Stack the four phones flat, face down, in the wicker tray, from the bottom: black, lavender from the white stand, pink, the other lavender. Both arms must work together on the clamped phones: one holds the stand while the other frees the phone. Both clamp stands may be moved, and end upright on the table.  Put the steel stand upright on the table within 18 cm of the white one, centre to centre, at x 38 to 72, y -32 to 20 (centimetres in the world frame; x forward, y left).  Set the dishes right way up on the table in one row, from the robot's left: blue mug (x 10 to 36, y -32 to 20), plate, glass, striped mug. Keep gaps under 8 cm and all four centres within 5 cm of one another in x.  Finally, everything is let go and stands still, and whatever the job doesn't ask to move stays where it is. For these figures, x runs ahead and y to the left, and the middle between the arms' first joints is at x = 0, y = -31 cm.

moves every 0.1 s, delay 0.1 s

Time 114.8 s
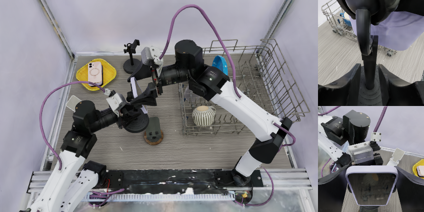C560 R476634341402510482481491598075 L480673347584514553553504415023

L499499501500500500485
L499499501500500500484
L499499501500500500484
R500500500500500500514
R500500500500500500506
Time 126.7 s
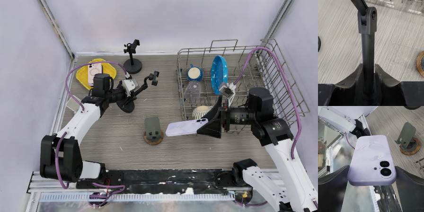C560 R534667327404522515525557578076 L473703384573546550546521414017

L514475550512495479490
L512475550511494479490
L511475550512494479490
L510474552512494479490
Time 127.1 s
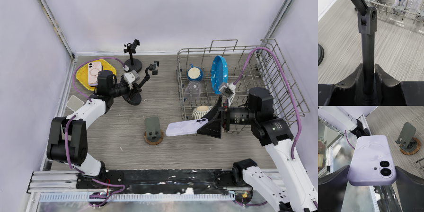C560 R534667327404522515525557578076 L477705396577533554553514416017

L510472554513494479490
L509474556513494479490
L508473559514493478490
L507479557515493479490
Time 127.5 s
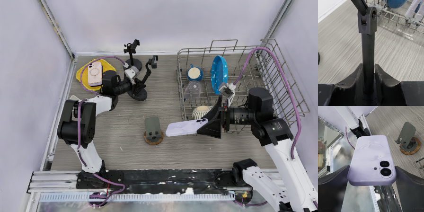C560 R534667327404522515526557578076 L481713409579521558559502419017

L506487555514493481490
L504494545513494485490
L501497537512494488490
L499495526512495492490
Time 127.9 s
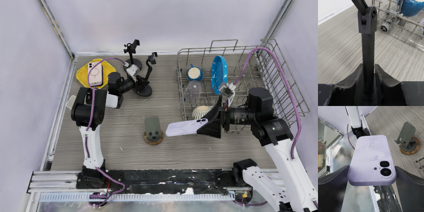C560 R534667327404522515526557578076 L484721419579510560561496421017

L497504518507495495490
L495507512503495497490
L495510510500495498490
L492511507499495499490
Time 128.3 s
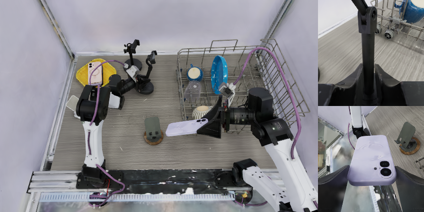C560 R534667327404522515526557578076 L485722422580501560560500420017

L489513504498495499490
L486515501497495500506
L482518498496495500500
L480521496495495500500
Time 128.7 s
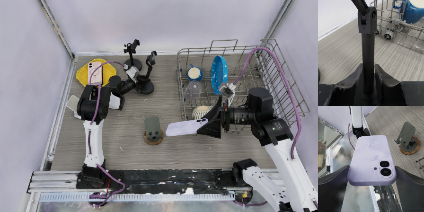C560 R534667327404523515526557578076 L485722422580499560560502420017

L479523497494494500500
L485520499494495500500
L490514500496496500500
L493511501496496500526
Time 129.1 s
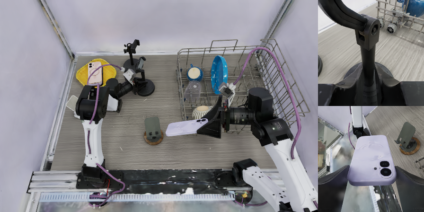C560 R534667327404522515526557578076 L481725421579500562562500421017

L493511501496496500526
L493511501496496500520
L493511501496496500500
L493510502497496500500
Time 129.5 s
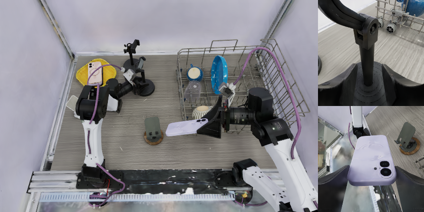C560 R534667327404522515526557578076 L481726420579501562562500421042

L494508502498496500500
L494505503498497500500
L495501503
L497498503
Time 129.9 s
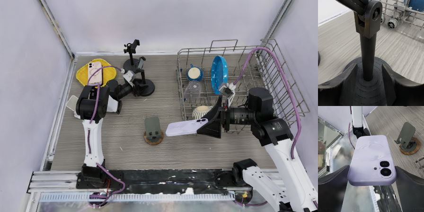C560 R534667327404522515526557578076 L479728420577502563563498423042

L499498502
L501498501
L502498501
L502498500
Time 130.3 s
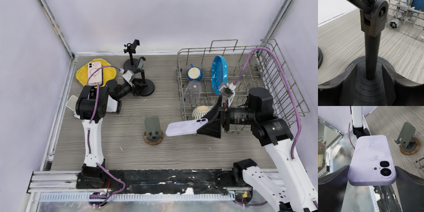C560 R534667327404522515526557578076 L479729421577503564564498423042

L502498500
L502498500
L502498500
L502498500
L501498501
L501497501
L501497501
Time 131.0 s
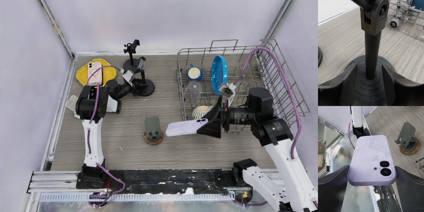C560 R534667327404522515526557578076 L479729420577503564564497423042

L498499497499501502500
L495501493497501504500
L490499488495501506500
L484495484495501507500
L480490481495501508500
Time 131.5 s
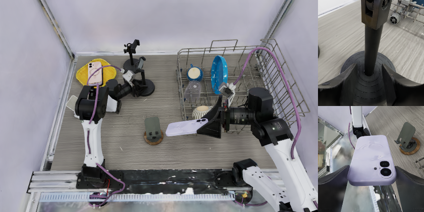C560 R534667327404522515526557578076 L478730419577508564564494424042

L479490481495501509500
L481490479493502509500
L484490478492503509500
R494502509506496498490 L485487477492503508500
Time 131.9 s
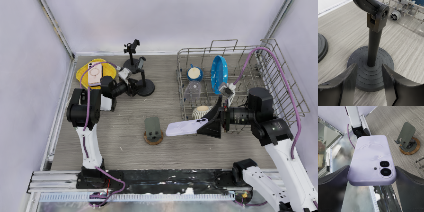C560 R534667327404522515526557578076 L472725416575516564566495425042

R489504518511491496490 L486486476493504508500
R483508533518486494490 L488487464492507507500
R479511546521484493490 L490488454492509507500
R480510555525484494490 L493488435491513505512
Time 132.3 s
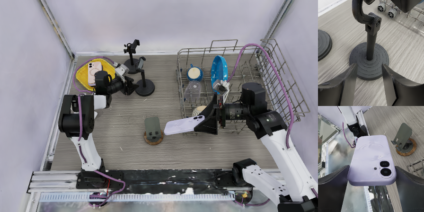C560 R531671333404526510523552582076 L468717411575524562565495424042

R482509557528484495490 L495489421491516503512
R481505555530483498490 L500487415490518501519
R479503552529481499490 L504484415490519499511
R470507542523479500490 L509479421491518497518
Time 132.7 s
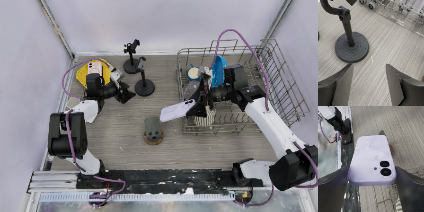C560 R526678354406533503515535592076 L466708393580529553557493418059

R462508532519476502490 L511477425490518496511
R451510516513474504490 L512476431491517497519
R446510505509472505490 L513475437491516497512
R448507495505475506490 L512473445494515500511
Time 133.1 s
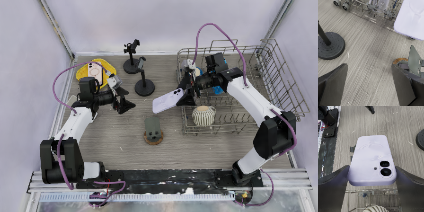C560 R514685368407536491498519598076 L468698374586530541546489412080

R453503490502478506490 L513471451497514502500
R471497487500485505490 L515483460500513505500
R485489487499490505490 L516496467500511507500
R495485488499493505490 L519508479500508506500
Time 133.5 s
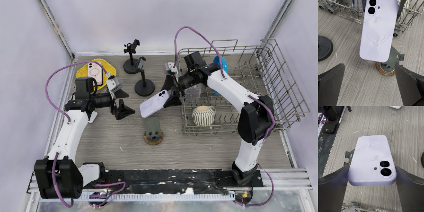C560 R501691369410536477481516597076 L471688363589533533538490408086

R498484488498495505490 L520512492500505505500
R498484489498495505490 L519513497500504503500
R498484489498495505490 L518514498499503501500
R498485490498495504490 L511514499
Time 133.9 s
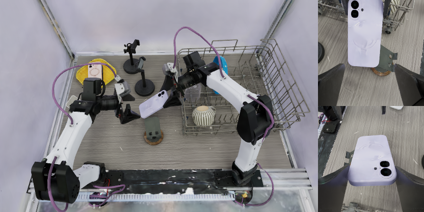C560 R501691368410535475479516597076 L477689359589537527532493405086

R498488492499496503490 L506513499
R499494494498498502490 L503510500
R499501496 L502509499
R500503497 L502510498
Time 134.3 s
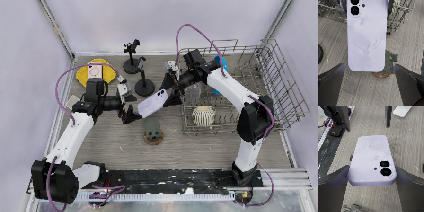C560 R501686367409531472475515596076 L479690359589537527532493405086

R500504498 L502509498
R500504499 L502506498
R500504499 L502502499
R500503500 L502499499
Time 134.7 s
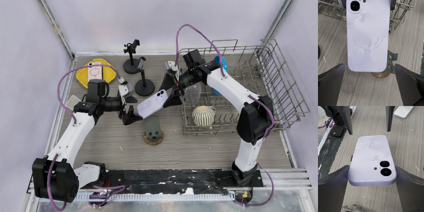C560 R500687366409531471475516596076 L479693359589538526531491405086

L501498499
hold
hold
hold
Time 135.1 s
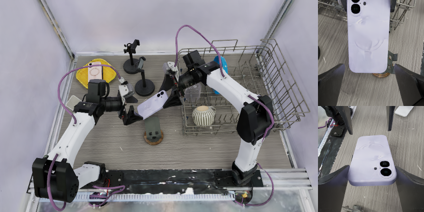C560 R500687366409531471475517595076 L479693359589538526531491405086

hold
hold
hold
L503499502501501499500
L505499504501501498500
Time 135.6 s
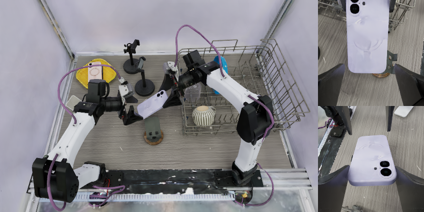C560 R500687366409531471475517595076 L479693359589538526531491405086

L508501507502501497500
L510504509501501497500
L512506509501501497500
L513506510
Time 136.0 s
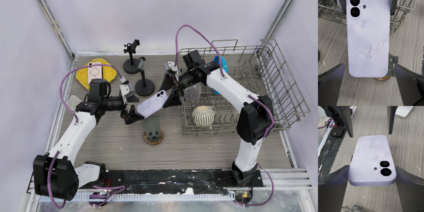C560 R500687366409531471475517595076 L482694360590535524529491405086

L514506509
L515505509
L514506508
L513507508501497501500
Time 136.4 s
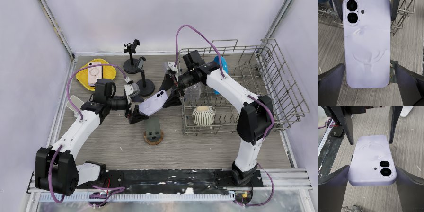C560 R500687366409531471475517595076 L486696361592534522526490404086

L509507508500497501500
L506506507500497501500
L502505507500497502500
L500504506501497502500
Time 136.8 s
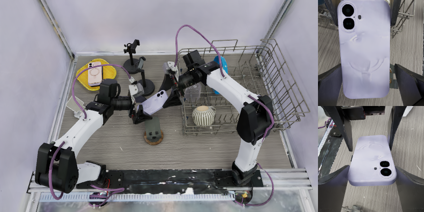C560 R500687366409531471475517596076 L489697361592533520525489404086

L499503506501497502500
L499503506501497502500
L499503506501497502500
L499502506501497502500
L499501505501497501500
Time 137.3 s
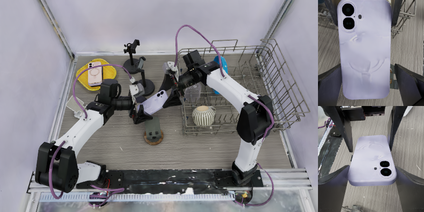C560 R500687366409531471476517596076 L490698362592534521526489404086

L499500504
L500500502
hold
hold
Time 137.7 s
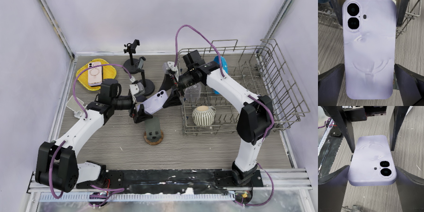C560 R500687366409531471476517596076 L489698363591535524529490405086

hold
hold
hold
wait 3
L500499500501501500460
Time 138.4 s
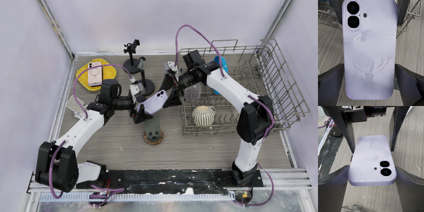C560 R500687366409531472476516596076 L489698363591535524529490405086

L500499500501501500460
L500499500501500500460
L499499500501500500460
L499499500501500500460
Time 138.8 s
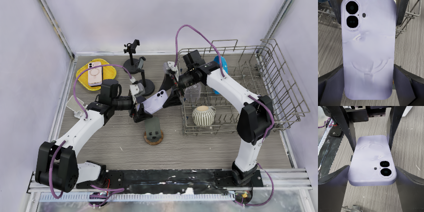C560 R500687366409531472476516596076 L490698363591535523528489405076

L499499500501500500460
R501500499500500500514
R501500499500500500512
R500500499500500500511
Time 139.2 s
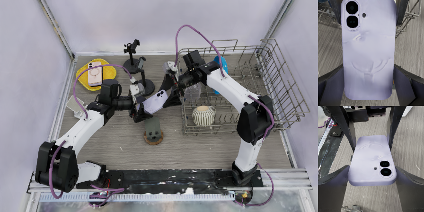C560 R500687366409531472476516596080 L489699363591535523529489405076

L500497501
R500505501 L501495501
R500507501 L501495501
R500506501 L501495501
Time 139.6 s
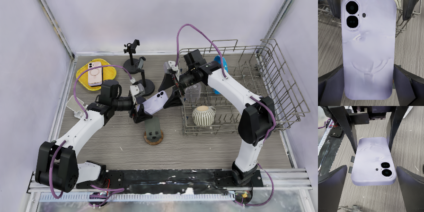C560 R500686366409531472476514596086 L489699362591535523529489405076

R506505500498499498500 L500495502
R513503499497498498500 L500495501
R521500500497498498500 L490489506499495501490
R526496503497498499500 L480483510498490502490
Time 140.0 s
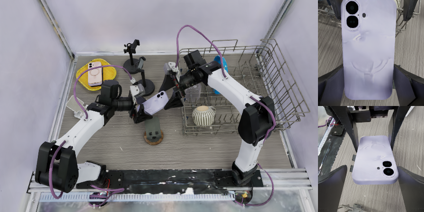C560 R502686365410532471474515595086 L490699362591535522528488405076

R530494507497499499500 L465472521497483502490
R531493508497500500500 L453463531497476503490
R526494508 L447462536496472503490
R521495509498500500500 L449465533494472503490
